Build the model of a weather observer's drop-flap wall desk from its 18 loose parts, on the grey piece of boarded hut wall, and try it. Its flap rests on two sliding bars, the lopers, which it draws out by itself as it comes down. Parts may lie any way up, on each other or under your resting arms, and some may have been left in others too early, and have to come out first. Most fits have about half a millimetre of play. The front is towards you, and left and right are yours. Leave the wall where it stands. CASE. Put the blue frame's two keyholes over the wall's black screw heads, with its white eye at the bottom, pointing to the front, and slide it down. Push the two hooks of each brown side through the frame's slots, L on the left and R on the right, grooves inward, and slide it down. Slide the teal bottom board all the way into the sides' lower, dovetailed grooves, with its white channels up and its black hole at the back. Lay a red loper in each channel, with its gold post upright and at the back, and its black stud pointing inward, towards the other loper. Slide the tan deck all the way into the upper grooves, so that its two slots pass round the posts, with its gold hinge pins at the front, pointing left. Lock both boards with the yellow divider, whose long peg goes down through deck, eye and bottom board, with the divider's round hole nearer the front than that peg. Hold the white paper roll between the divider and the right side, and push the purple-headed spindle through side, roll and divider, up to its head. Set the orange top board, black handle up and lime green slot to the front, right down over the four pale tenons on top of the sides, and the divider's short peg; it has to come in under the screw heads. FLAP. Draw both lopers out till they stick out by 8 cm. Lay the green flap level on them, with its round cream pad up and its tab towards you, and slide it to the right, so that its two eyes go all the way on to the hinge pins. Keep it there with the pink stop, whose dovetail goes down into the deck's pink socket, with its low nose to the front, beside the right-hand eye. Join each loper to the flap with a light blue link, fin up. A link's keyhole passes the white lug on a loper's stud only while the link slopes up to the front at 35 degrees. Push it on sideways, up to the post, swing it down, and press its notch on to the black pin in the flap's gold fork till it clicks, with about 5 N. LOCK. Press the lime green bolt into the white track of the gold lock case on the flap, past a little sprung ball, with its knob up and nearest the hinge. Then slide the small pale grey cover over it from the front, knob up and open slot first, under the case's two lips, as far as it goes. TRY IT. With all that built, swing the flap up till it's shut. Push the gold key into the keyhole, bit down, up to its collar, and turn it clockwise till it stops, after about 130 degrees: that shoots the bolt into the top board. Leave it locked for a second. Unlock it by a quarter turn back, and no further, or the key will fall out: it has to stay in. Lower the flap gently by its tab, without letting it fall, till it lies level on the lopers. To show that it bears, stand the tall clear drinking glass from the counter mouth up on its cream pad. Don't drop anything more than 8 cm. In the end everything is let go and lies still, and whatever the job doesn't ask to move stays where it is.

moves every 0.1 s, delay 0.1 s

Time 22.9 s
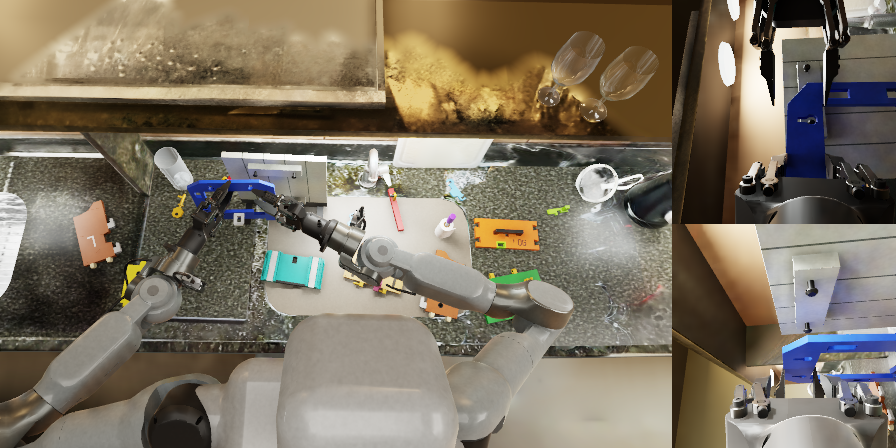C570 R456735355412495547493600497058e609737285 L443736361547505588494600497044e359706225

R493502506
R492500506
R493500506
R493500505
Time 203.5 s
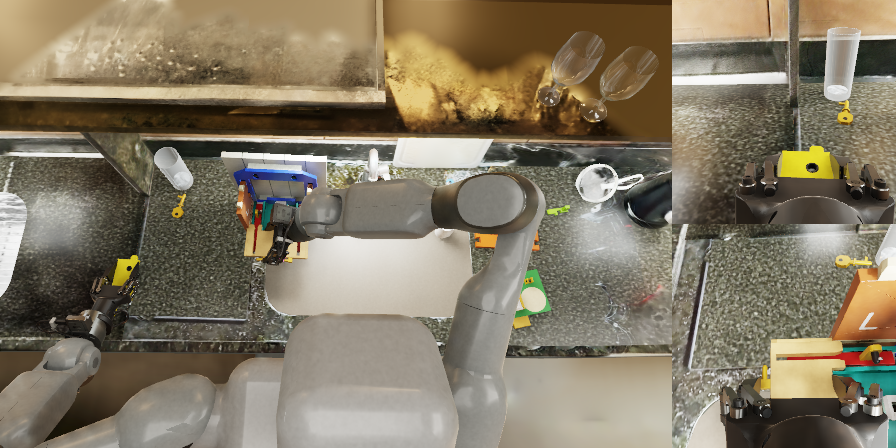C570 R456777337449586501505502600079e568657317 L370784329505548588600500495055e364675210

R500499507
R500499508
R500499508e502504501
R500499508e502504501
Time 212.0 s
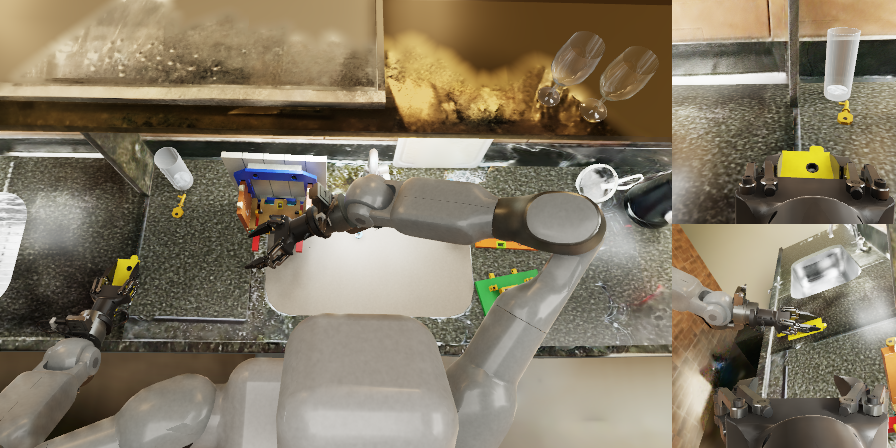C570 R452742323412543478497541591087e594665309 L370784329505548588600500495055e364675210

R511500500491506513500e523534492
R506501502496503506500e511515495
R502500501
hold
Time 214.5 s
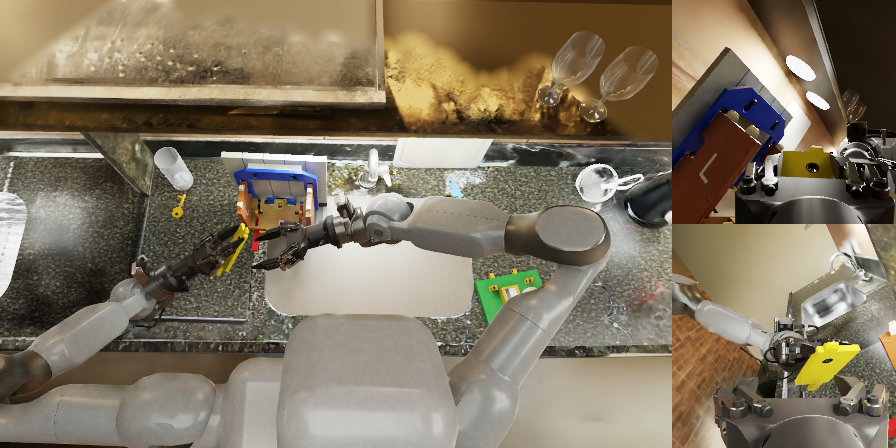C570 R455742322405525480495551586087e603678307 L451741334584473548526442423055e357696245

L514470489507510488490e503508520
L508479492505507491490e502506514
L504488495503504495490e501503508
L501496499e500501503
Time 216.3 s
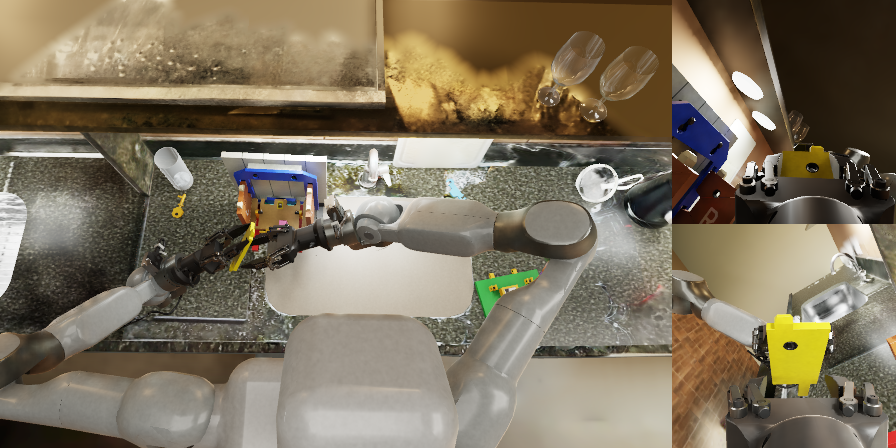C570 R449744321405524480495550586068e599679311 L457728330583455533505448415055e357699253

R495501499500500501500
R495501499
R495502498
R495501499
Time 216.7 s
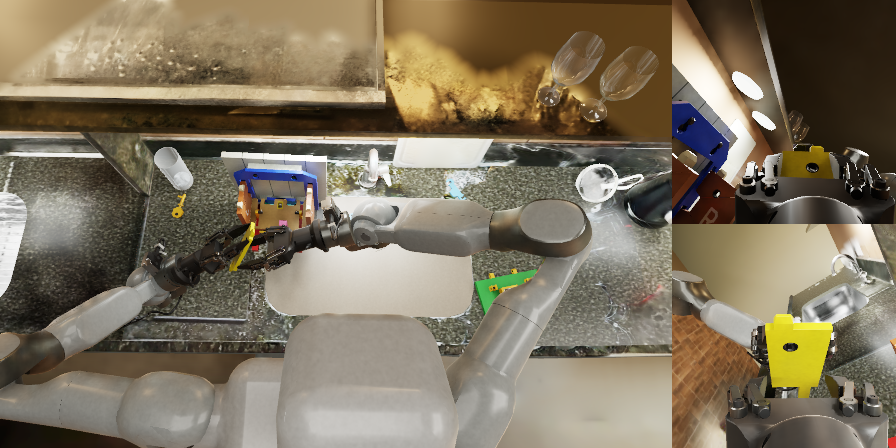C570 R447744321405523481495550586068e597680312 L457728330583455533505448415055e357699253

R495501499
R496501499
R497501499
R496500499
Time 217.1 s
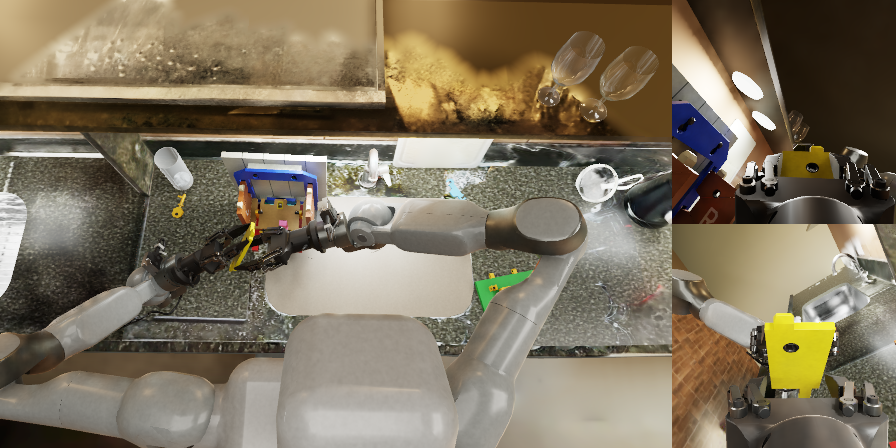C570 R446745321405524480494550587068e596681313 L457728330583455533505448415055e357699253

R495500499
R496501499
R498501500
hold
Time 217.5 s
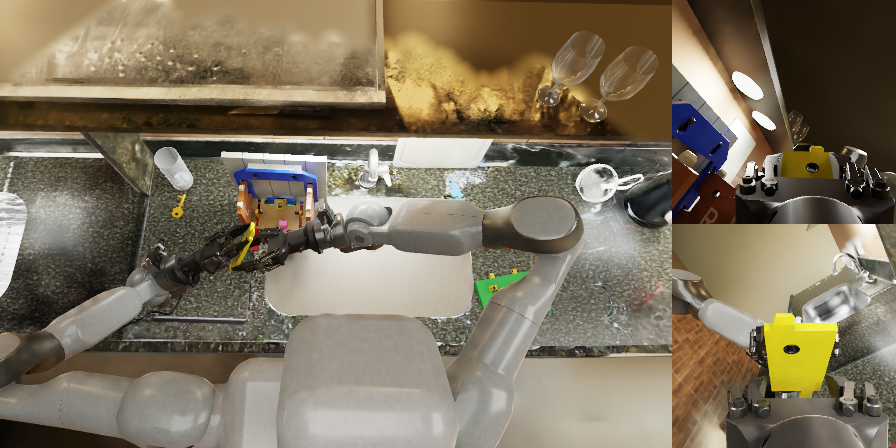C570 R444745320405523480494550587068e595681313 L457728330583455533505448415055e357699253

R500500500499500501474
R500499500499500501474
R500500500500500500482
R500500500500500500488
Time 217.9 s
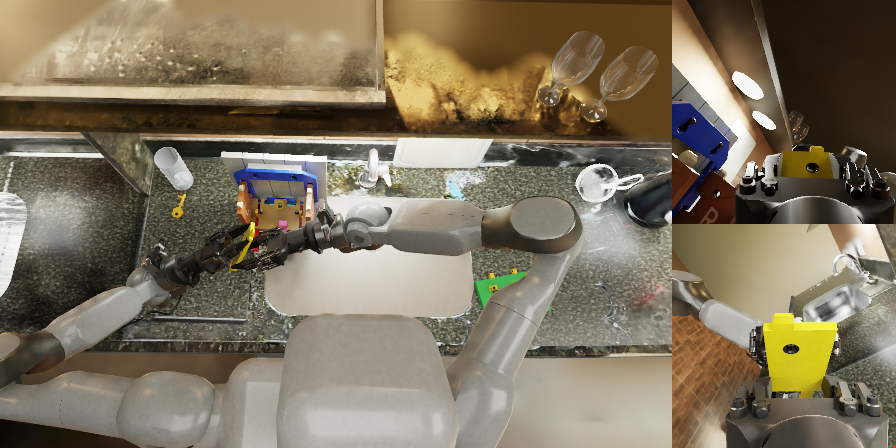C570 R444745320405523480494550586055e595681314 L457728330583455533505448415055e357699253

R500500500500500500488
R500500500500500500488
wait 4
L500500500500500500516
L500500500500500500516
L500500500500500500512
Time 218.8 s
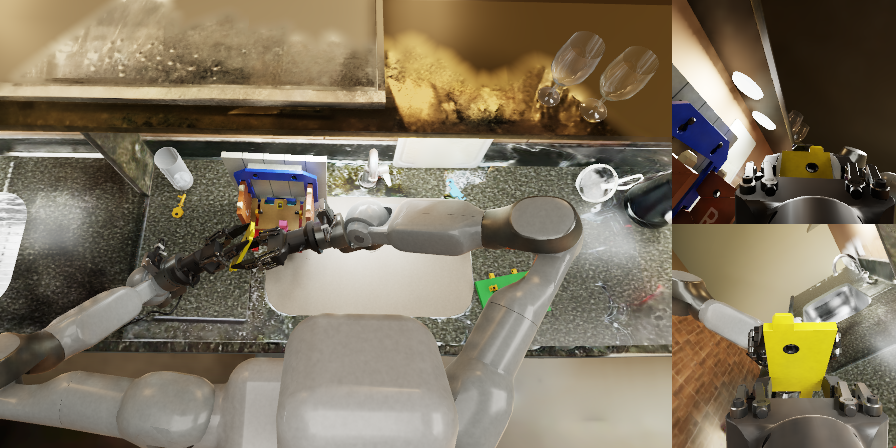C570 R444745320405523480494550586055e595681314 L457728330583455533505448415062e357699253

hold
hold
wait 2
L489506495
L479511492
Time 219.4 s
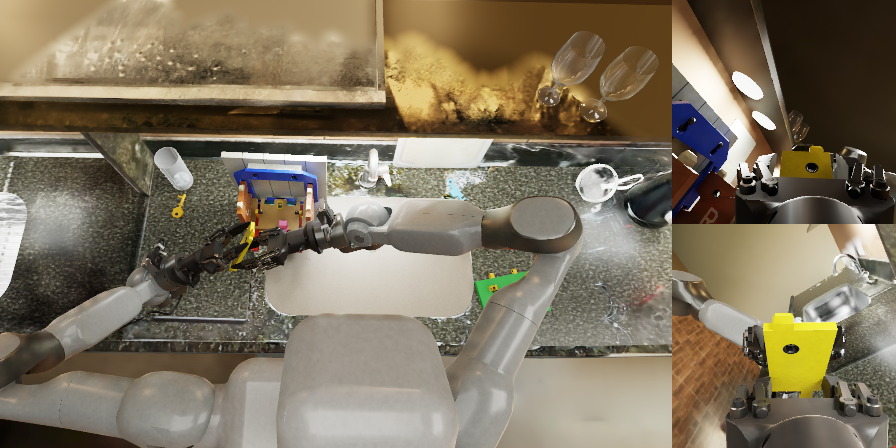C570 R444745320405523480494550586055e595681314 L456728329583455532505448415070e357699253

L483512496
L486511496
L485509494
L484511496
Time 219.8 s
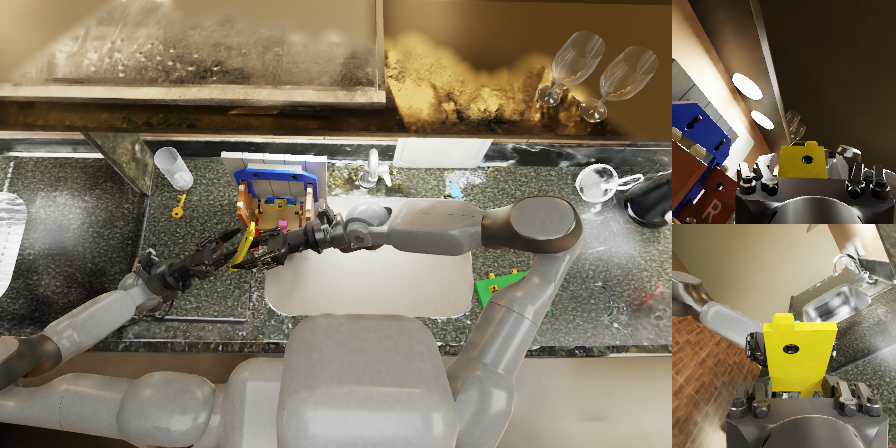C570 R444745320405523480494550586055e595681314 L450731327583454532504448414070e357699252

L488508497
L488497496499499501460
L486487495499499500460
L492489497500500500464
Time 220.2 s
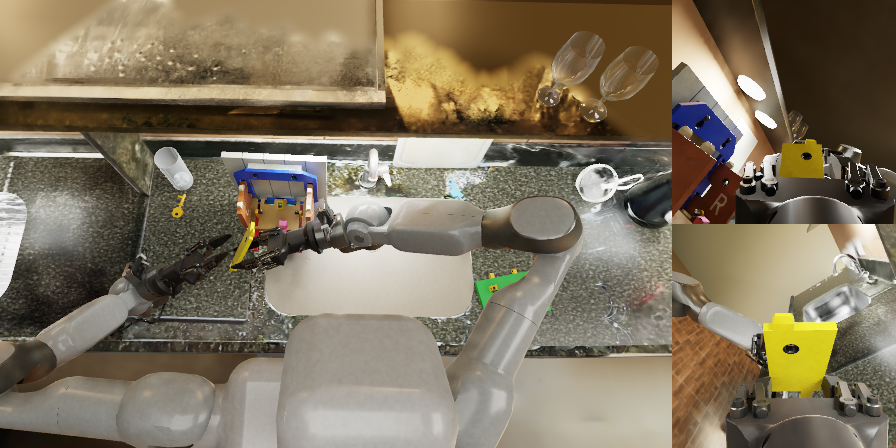C570 R444745320405523480494550586055e595681314 L445732325583455533506447415048e357697249

L498495499501500500483
L500499500501500500494
hold
hold
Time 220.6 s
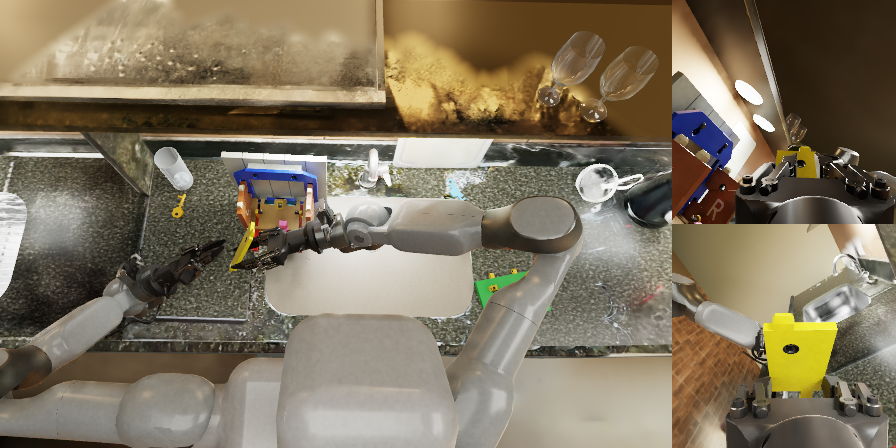C570 R444745320405523480494550586055e595681314 L443730324583455533505448415022e357696247

hold
L499499500e500499498
L498498499501499502500e500498495
L496497498503499503500e499496491
L495494497505499504500e499495489
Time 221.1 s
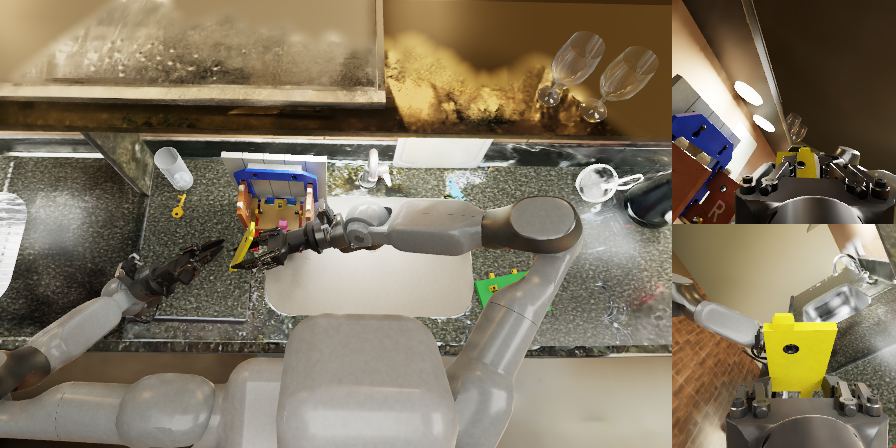C570 R444745320405523480494550586055e595681314 L443729324583456533507450414022e357695244

L493492497506498506500e499492485
L491491496507497508500e499489480
L490489495508498510500e500487479
L489488495509498512500e501484478
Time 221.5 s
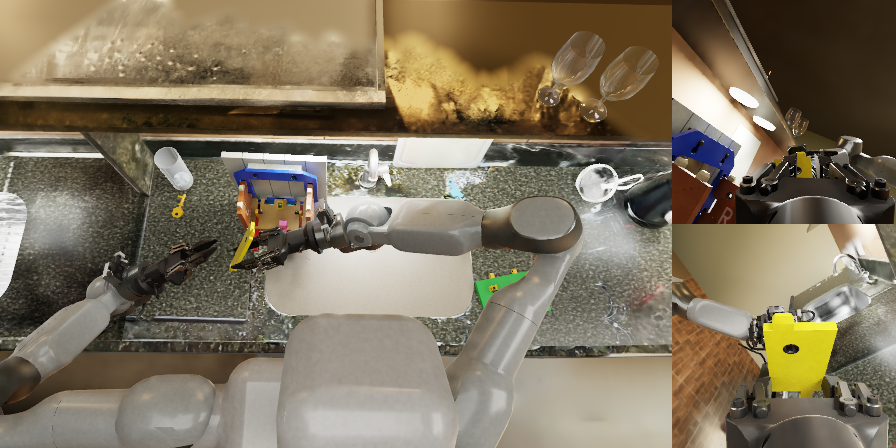C570 R444745320405523480494550586055e595681314 L440726323587461531514459410022e356692239

L488488495511497514500e502481476
L487488494512497516500e504478475
L487487494512498518500e505475474
L487487494512498521500e508471475
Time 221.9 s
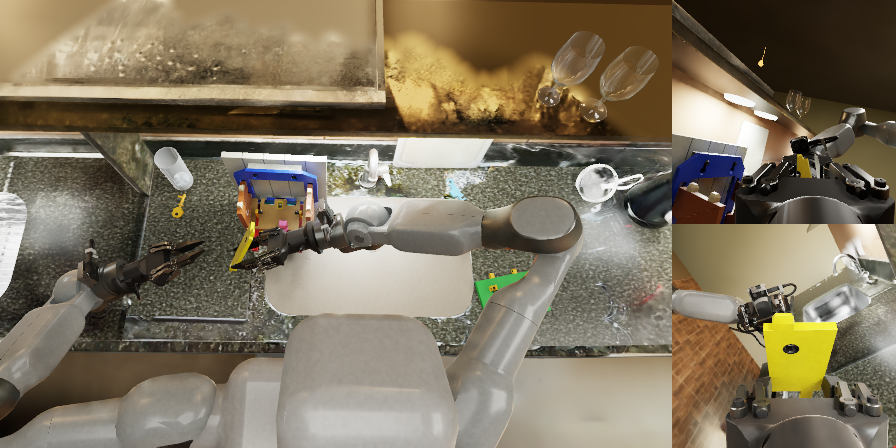C570 R444745320405523480494550586055e595681314 L434722320593477530525478406022e358683229

L487487494513499523500e510467475
L487487494513500526500e512464478
L488488496513501528500e515461480
L489488496513503530500e518459484
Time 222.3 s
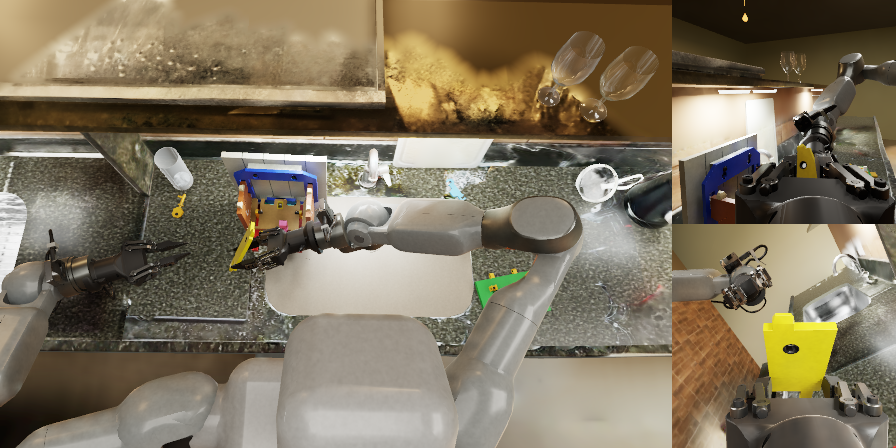C570 R444745320405523480494550586055e595681314 L428718318595506529529505404022e363670218

L490489497513505531500e520457487
L491489499513507533500e523455491
L493490500512509534500e526454495
L496489502511510535500e529453498
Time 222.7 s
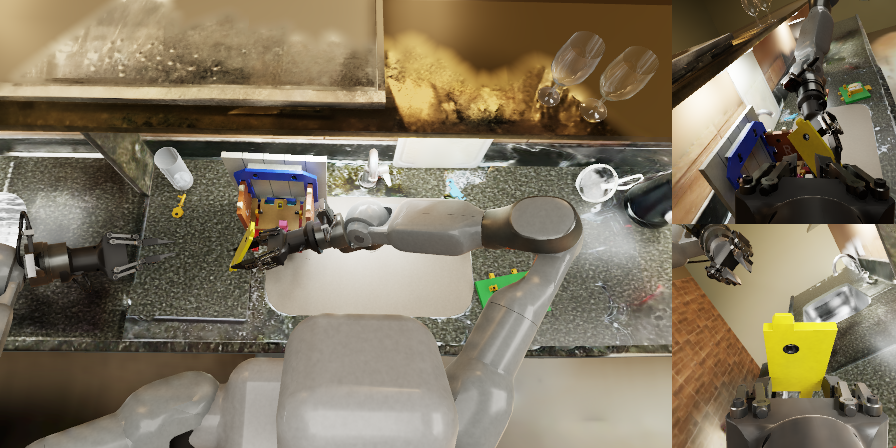C570 R444745320405523480494550586055e595681314 L423714317585545527512533406022e372652213

L499490504510512536500e532454502
L503491505510516536500e534455507
L506492506509518535500e536457512
L510493508507519535500e538460516
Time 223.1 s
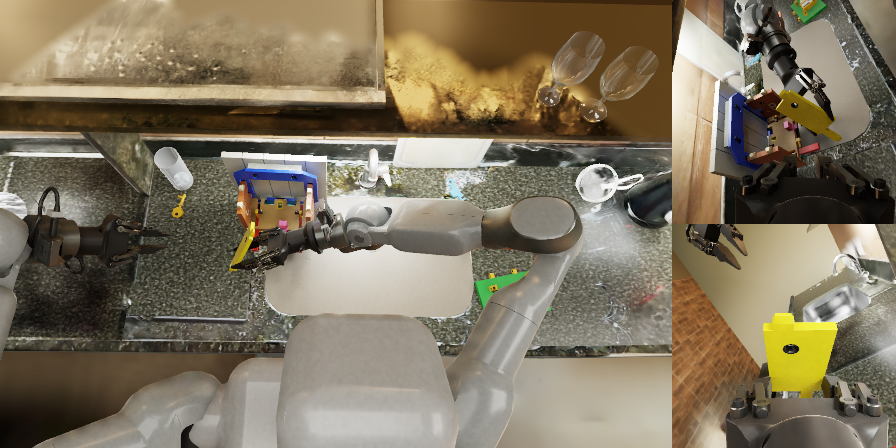C570 R444745320405523480494550586055e595681314 L421710319556579523474544414022e385633215

L515494509506521534500e539462520
L520497510504523532500e539466523
L523500510503525531500e539470525
L527502510502526529500e540473526
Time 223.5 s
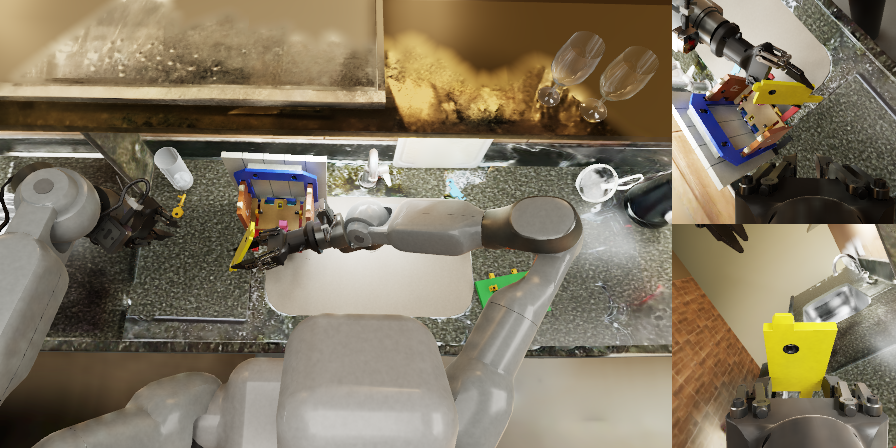C570 R444745320405523480494550586055e595681314 L426707324518596519431526432022e401618222

L531505508501526527500e539477526
L533509507500526525500e538481526
L534513504499526522500e536485526
L535515502498525520500e534488525
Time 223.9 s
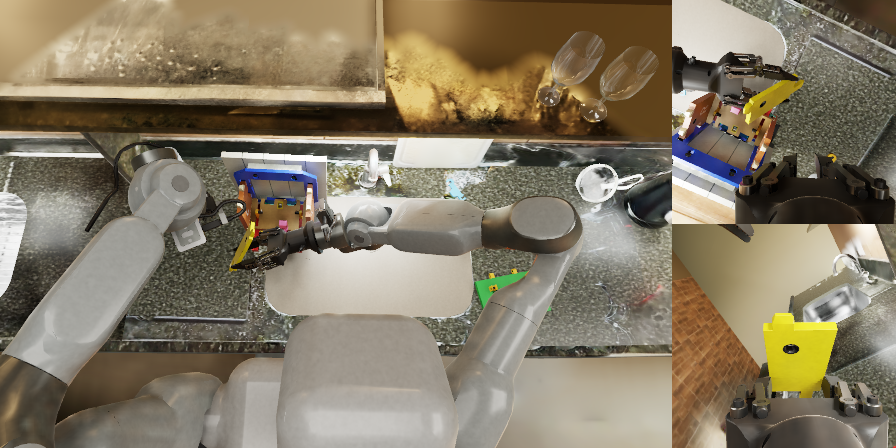C570 R444745320405523480494550586055e595681314 L437709329487597520407496464022e417609233

L534517500497524518500e532491525
L533517498497523516500e530493523
L530518496497521514500e527496520
L527517495497518512500e523497518
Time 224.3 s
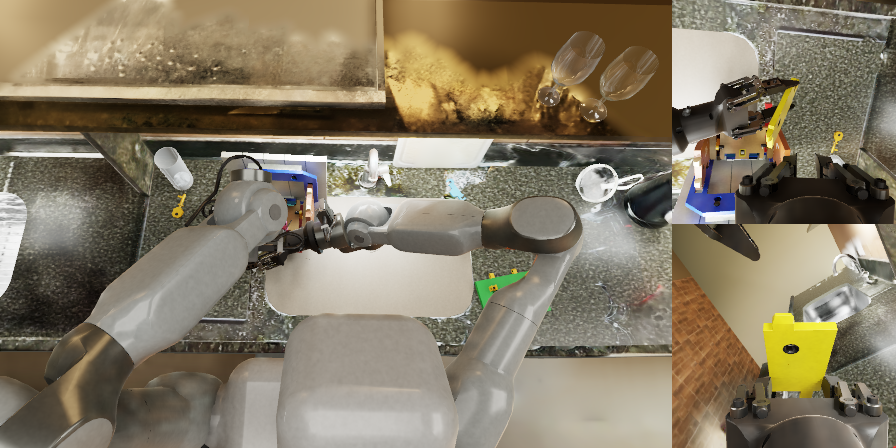C570 R444745320405523480494550586055e595681314 L450714330471592525404471496022e429606242

L523516494497515509500e519498516
L519513495497513507500e515499512
L513510495498509505500e511500509
L507507497499505503500e507500506
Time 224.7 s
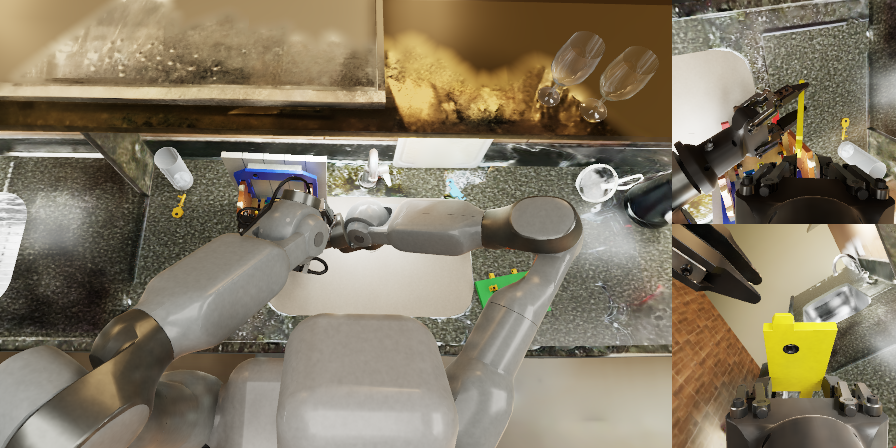C570 R444745320405523480494550586055e595681314 L459719328465589528410460516022e437605247

L503504498e503500503
L501502499
hold
hold
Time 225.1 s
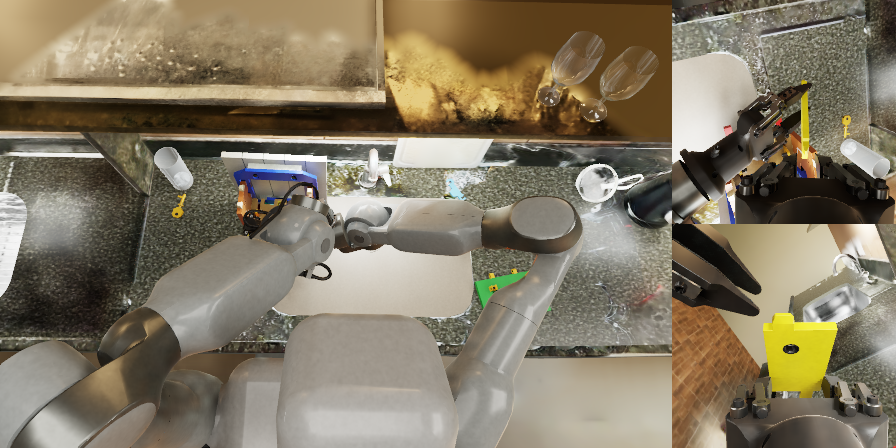C570 R444745320405523480494550586055e595681314 L460720328464589529411458519022e438605249

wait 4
L496511503
L492519506
L491519503e477507533
L493515502498500499500e470509534
L497515501
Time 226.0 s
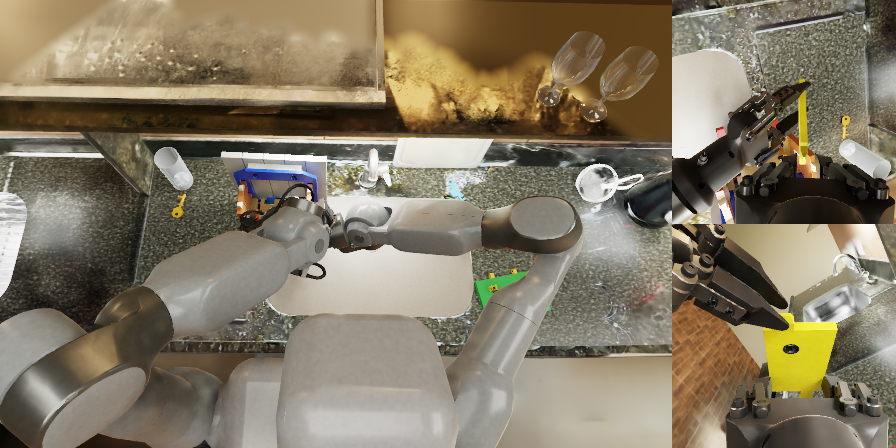C570 R444745320405523480494550586055e595681314 L457726330464589529412457519022e433607257

L496512502
L496510502e480510524
L497508501e474513527
L500508499
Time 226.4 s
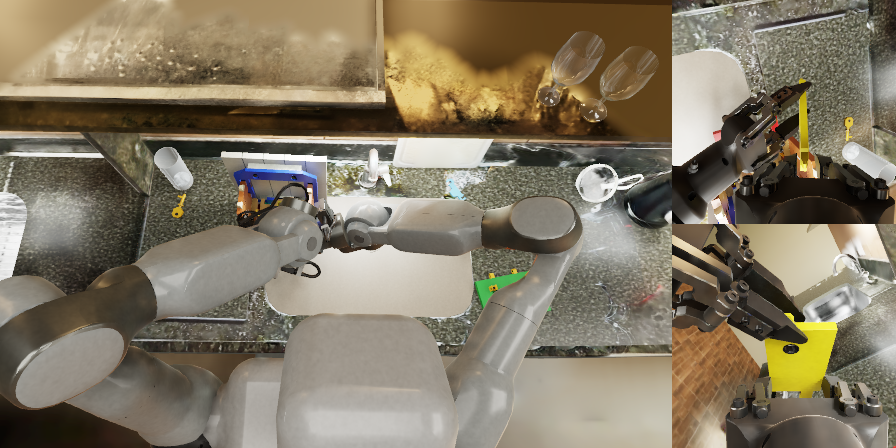C570 R444745320405523480494550586055e595681314 L455730331464589528411458520022e426610265

L500505500
L498504501e484510516
L498505501e481513519
L500506500
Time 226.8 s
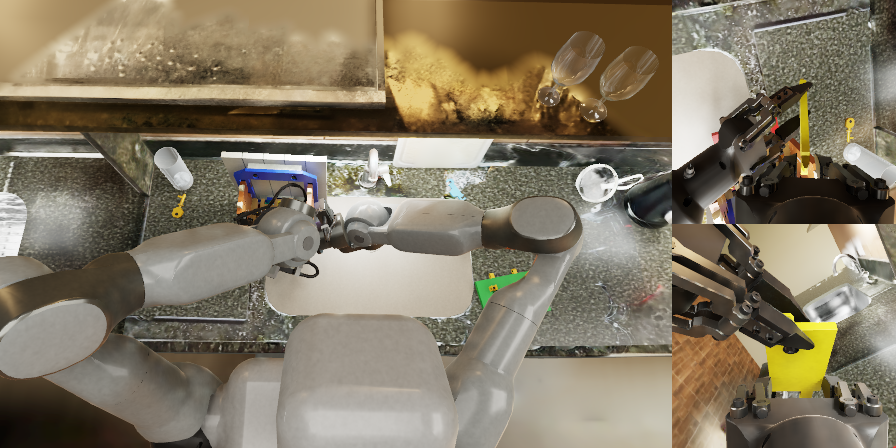C570 R444745320405523480494550586055e595681314 L455732331464589528411458520022e421613271

L500504501
Le494505507
Le494505506
L501500500499500500479
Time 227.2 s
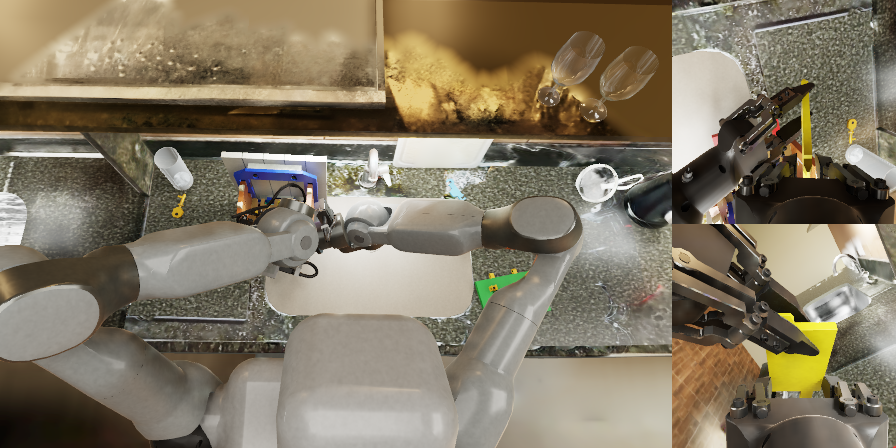C570 R444745320405523480494550586055e595681314 L455734331464589528411458520022e418615275

L500499500500500500479
L500500500500499500489
L501500500500499499494
L500500500500500499494
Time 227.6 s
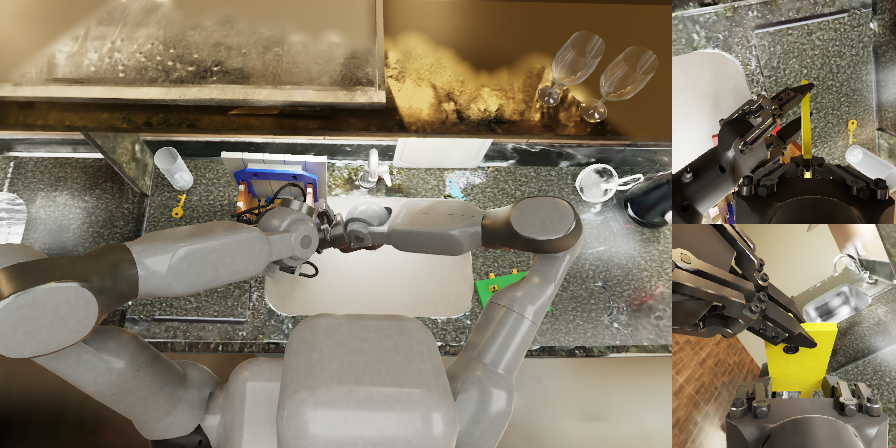C570 R444745320405523480494550586055e595681314 L455734331464589528411458520008e417616275

L500500500500500500494
hold
hold
hold
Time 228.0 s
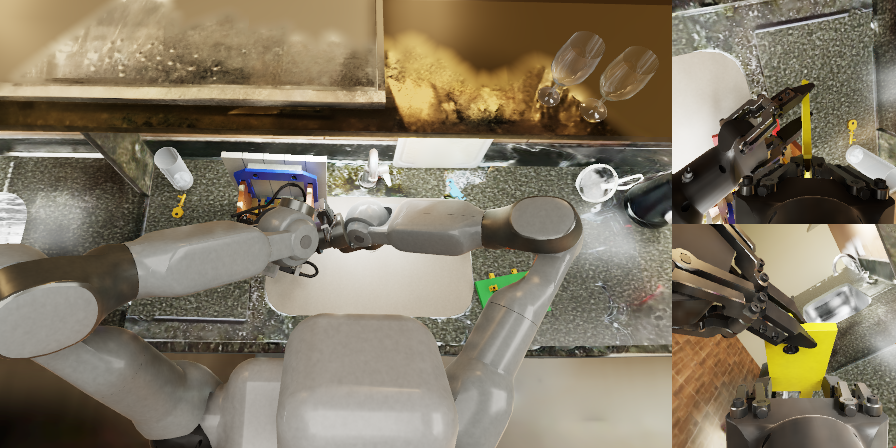C570 R444745320405523480494550586055e595681314 L455734331464589528411458520008e417616275

hold
R500500500500500500515
R500500500500500500515
R500500500500500500512
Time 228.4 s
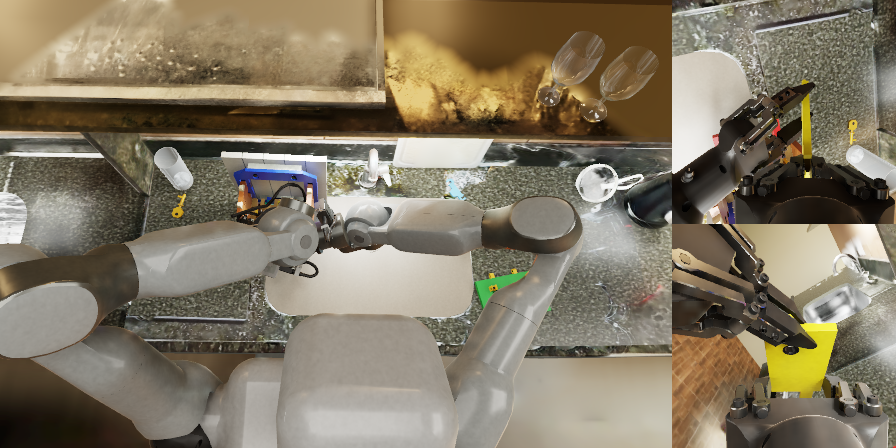C570 R444745320405523480494550586061e595681314 L455734331464589528411458520008e417616275

hold
hold
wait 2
R506499501
R511497502
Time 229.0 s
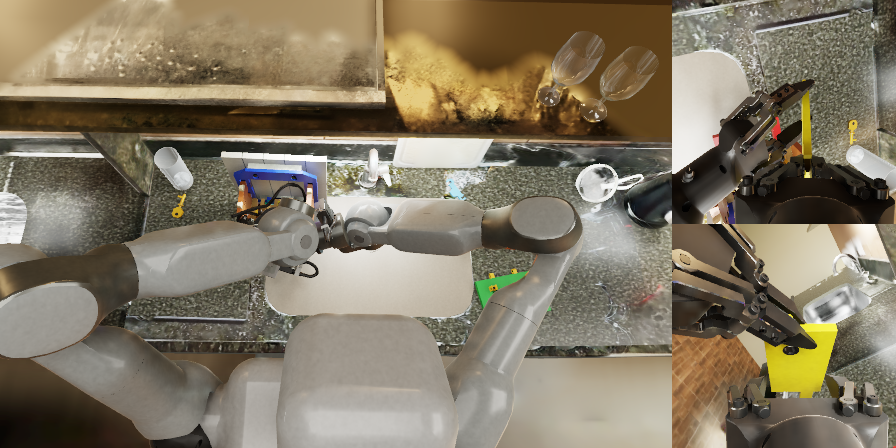C570 R444745320405523480494550586068e595681313 L455734331464589528411458520008e417616275

R514497503
R513498503
R512498502
R511498502
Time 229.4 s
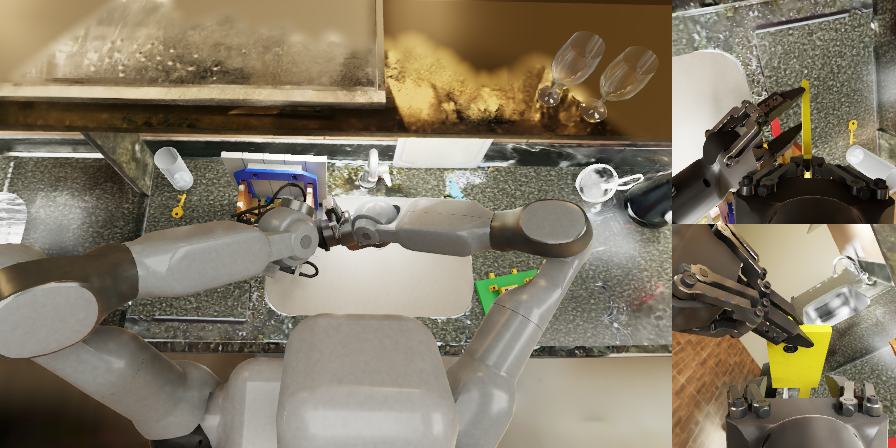C570 R449743321405522480494550586069e598680311 L455734331464589528411458520008e417616275

R509499502
R508499502
R508499501
R508499501
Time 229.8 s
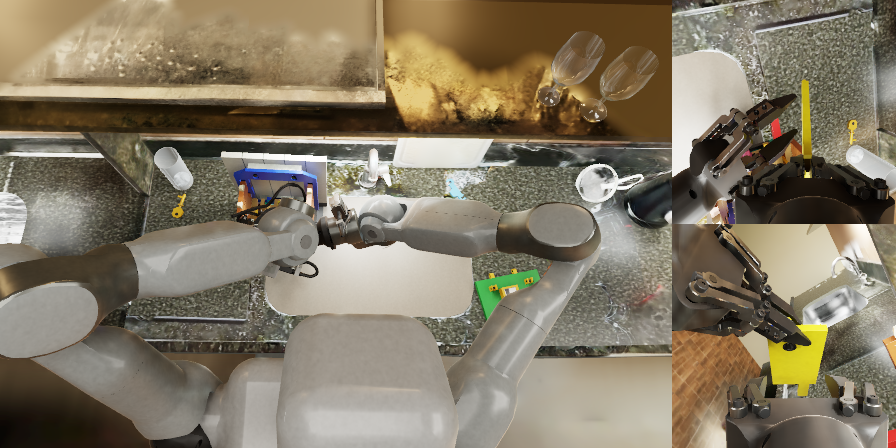C570 R452742322405522480494550586069e601680309 L455734331464589528411458520008e417616275

R507499500
R506499500
R506500500
R506500501
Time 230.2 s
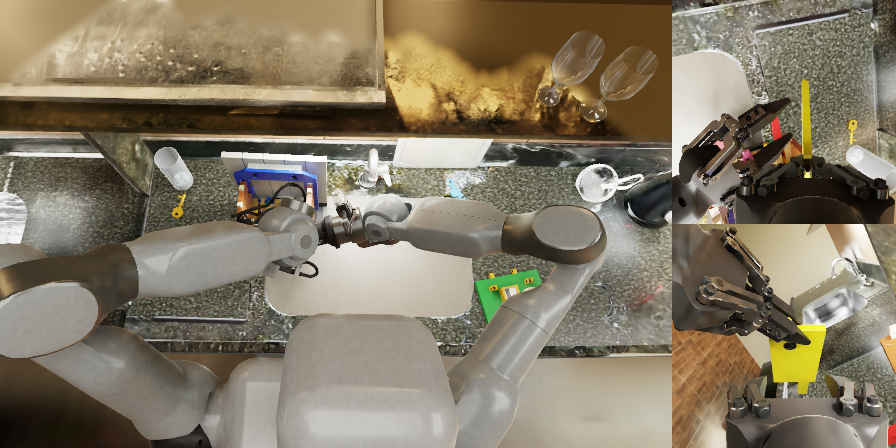C570 R454742323405522480494550586069e603679308 L455734331464589528411458520008e417616275

R506500501
R506499501
R506500501
R506500500
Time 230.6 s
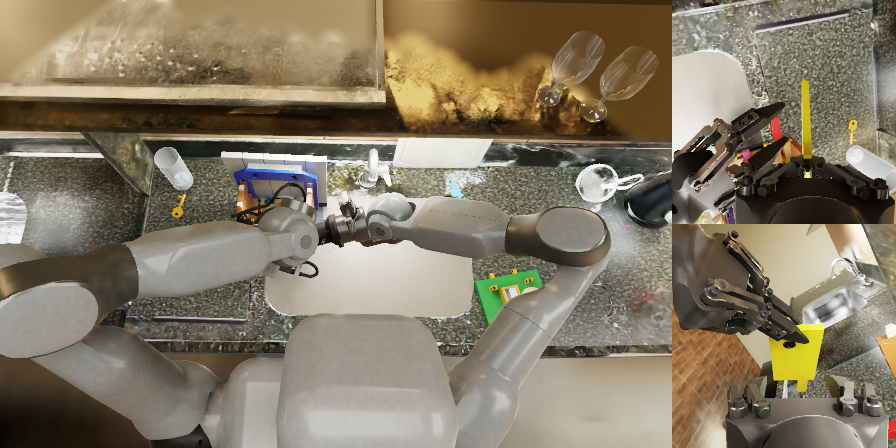C570 R456741323405522480494550586069e604679307 L455734331464589528411458520008e417616275

R506500500
R506499500
R505499501
R505500500
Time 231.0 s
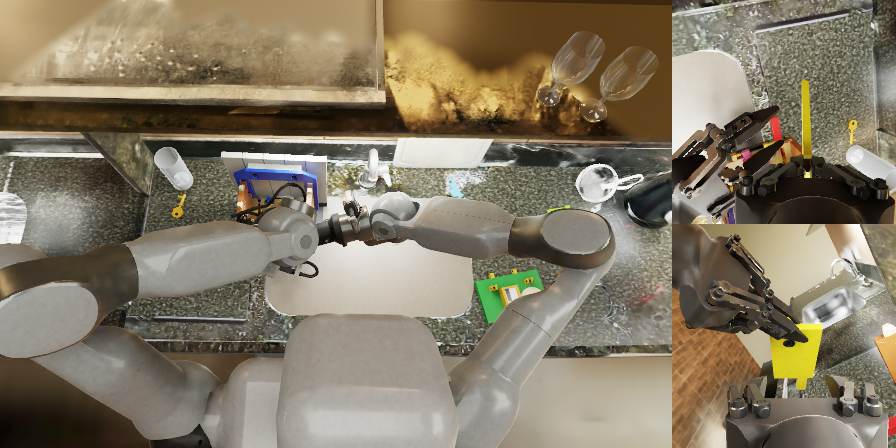C570 R458741323405523480494550586069e605678306 L455734331464589528411458520008e417616275

R503500500
hold
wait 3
L504487515505500494494
L508474529511500487493
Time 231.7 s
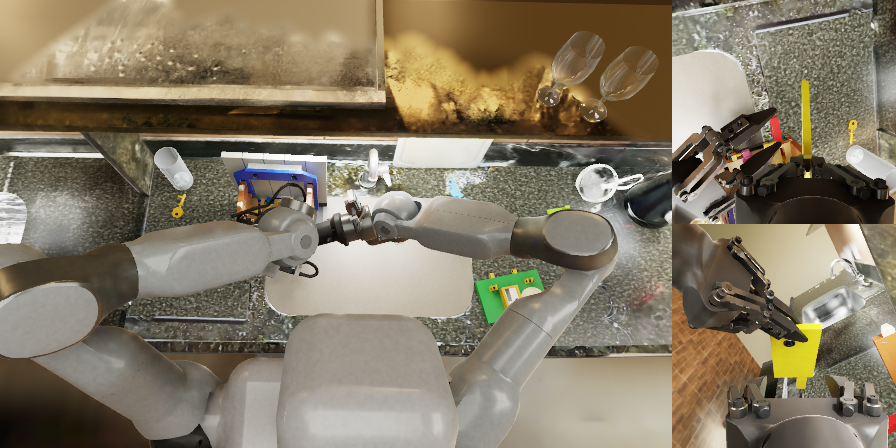C570 R459741324405523480494550586069e606678305 L455733332466589529411459520008e416616275

L511475535514499486493
L512484532513499488494
L508493521508499493493
L508503521509499493493
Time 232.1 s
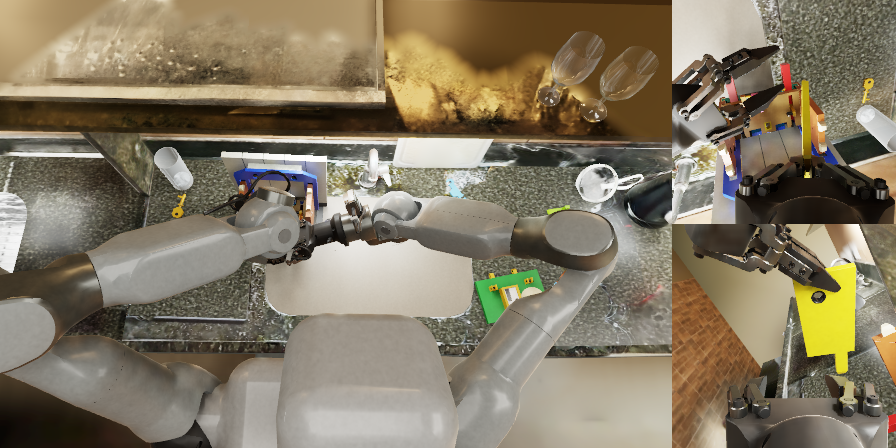C570 R459741323405523480494550586069e606678305 L459725345480587545405472513008e406619271

L513510528513500490493
L508511515507500493493
L506517512506500493493
L508520519509500490493
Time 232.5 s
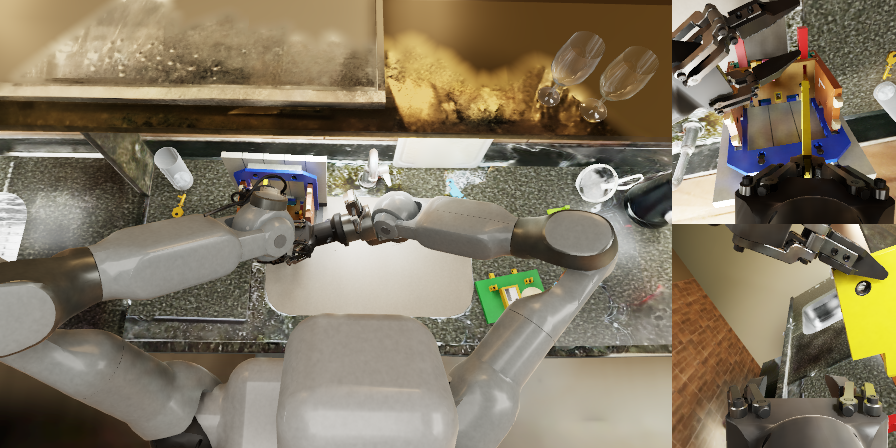C570 R459741323405523480494550586069e606678305 L463727355490581558402481508008e404622275

L504523511506499493493
L503519508505499494493
L504517508504500493493
L502517505503500494493
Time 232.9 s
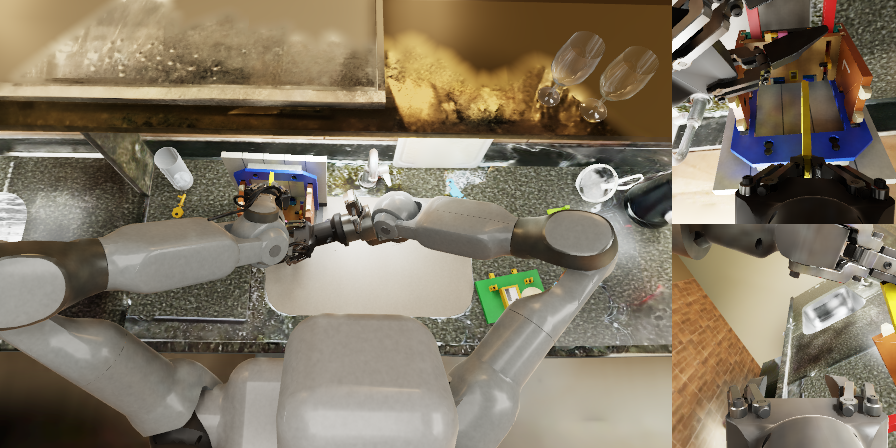C570 R459741323405523480494550586069e606678305 L466733362498575567401492506008e403626282

L501513505503500496493
L501512503502500496493
L501509503501500497494
L501508501501500498493
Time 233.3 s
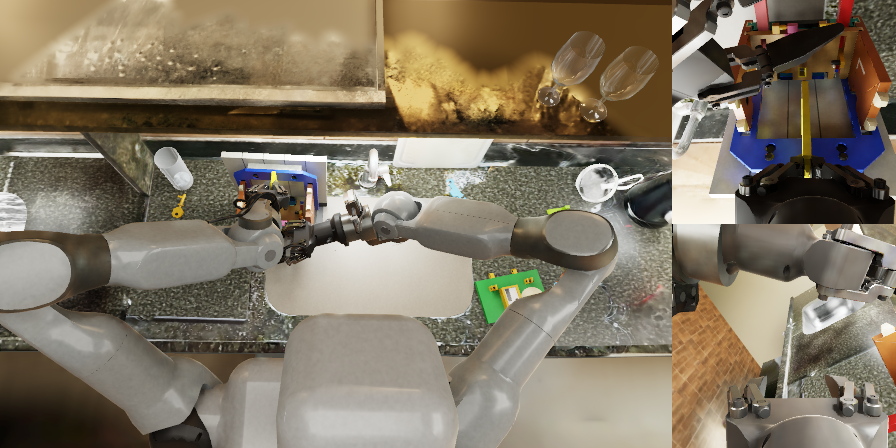C570 R459741323405523480494550586069e606678305 L466738364502571570400498505008e402629285

L501506501
L500507499
L500506499
L501507499
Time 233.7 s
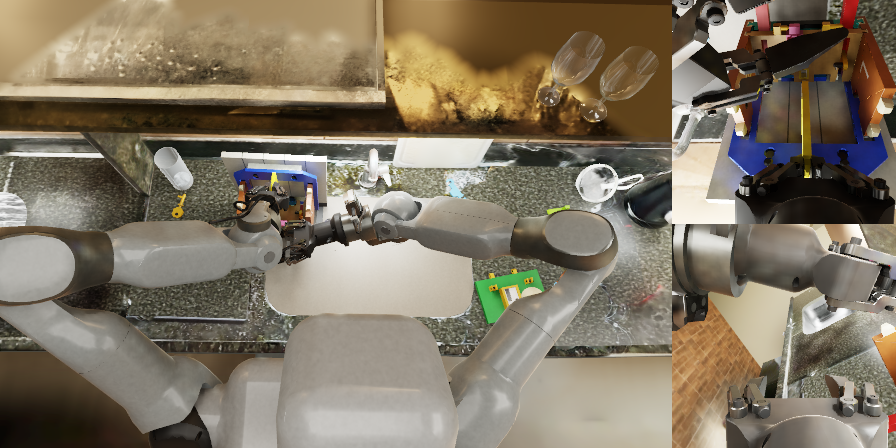C570 R459741323405523480494550586069e606678305 L466740365503571571400499505008e402631287

L501506499
L501503499
L501501499
hold
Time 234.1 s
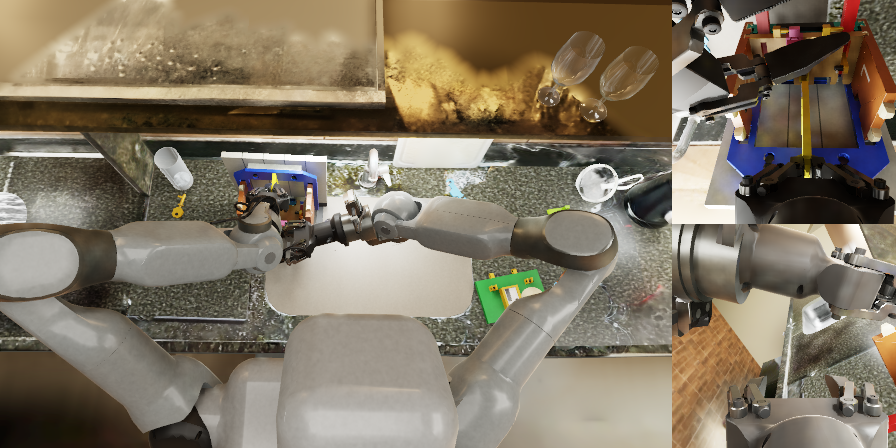C570 R459741323405523480494550586069e607679304 L466741365503571571400499505008e402631288

hold
R509514499502502501500e508509495
R526540495506507502500e524527482
R540558486506511503500e535539470
R535547481502509503500e530532471
R517522488499505502500e514515485
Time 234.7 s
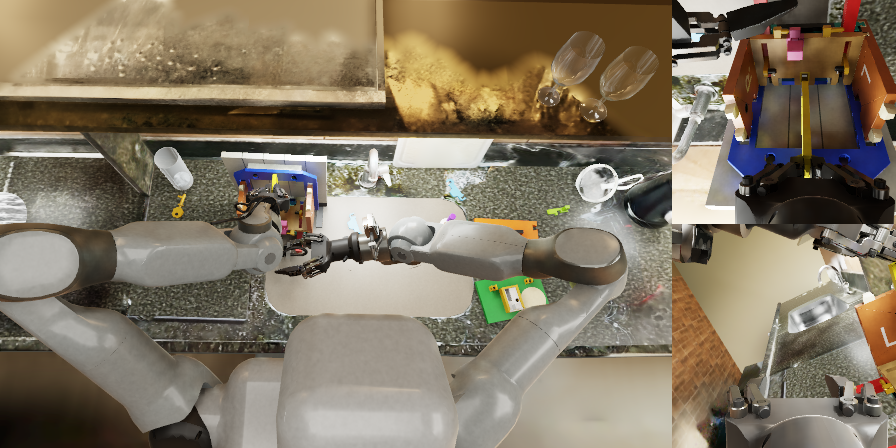C570 R469756320403521491500541591069e614687299 L467741365503571571400499505008e402631288

R504504498
hold
hold
hold
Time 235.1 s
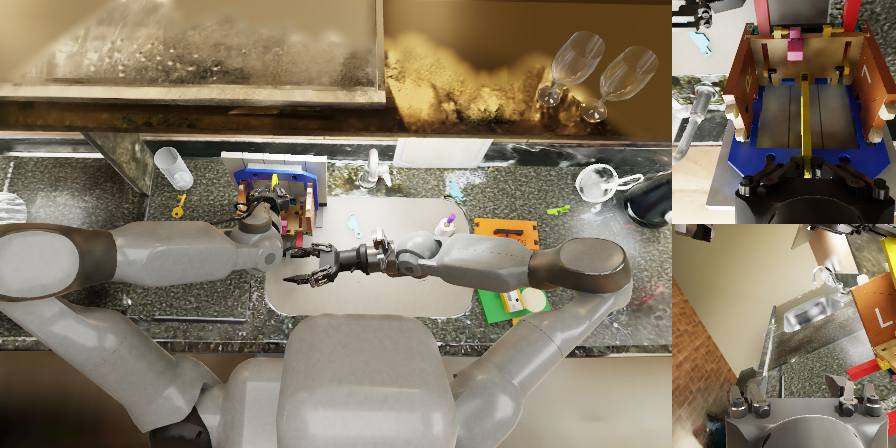C570 R472759318402519493502542591069e617690295 L467741365503571571400499505008e402631288

L499502500
L499504500499501500493
L498506499
L497504500
L498502500
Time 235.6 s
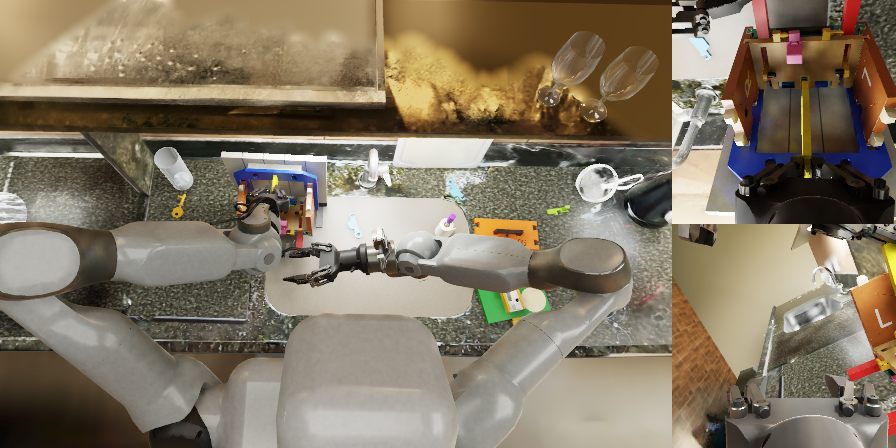C570 R472759318402519493502542591069e617690295 L467743364504571570400499506008e402632289

L499501500
L499502500
L499502500
L499502500
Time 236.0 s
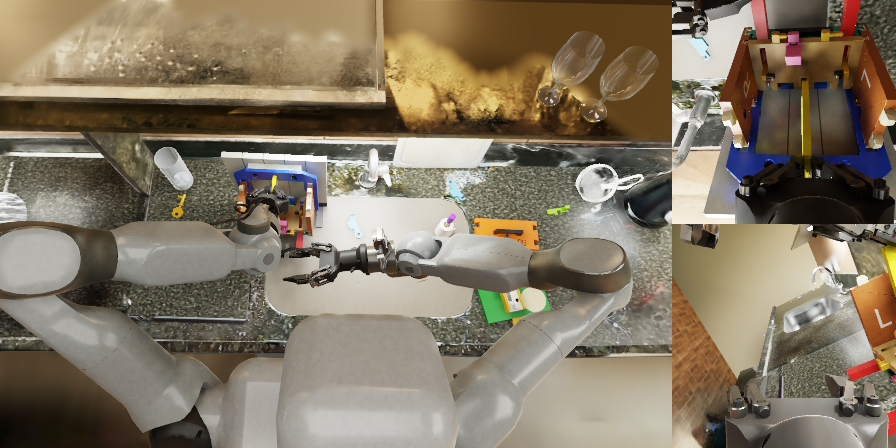C570 R472759318402519493502542591069e617690295 L466743364504571570400499506008e402632289

L500502500
L500502500
L499502500
L499502500
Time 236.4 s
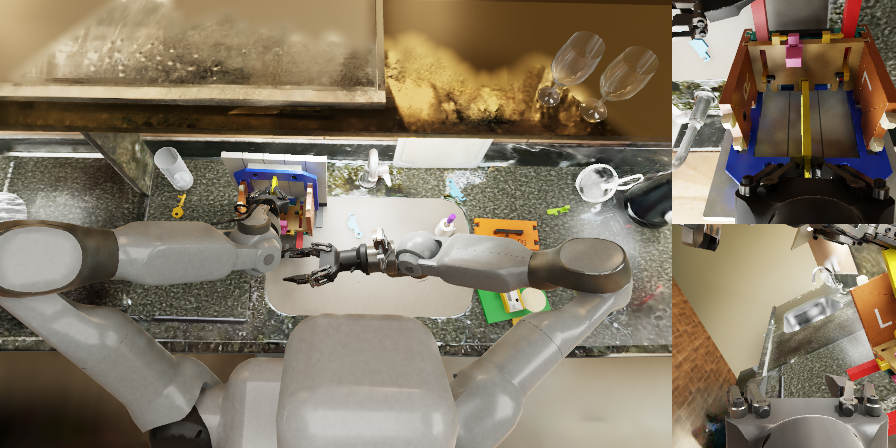C570 R472759318402519493502542591069e617690295 L466744364504571570400500506008e402632290

L499503500
L500502500
L500502500
L499503500
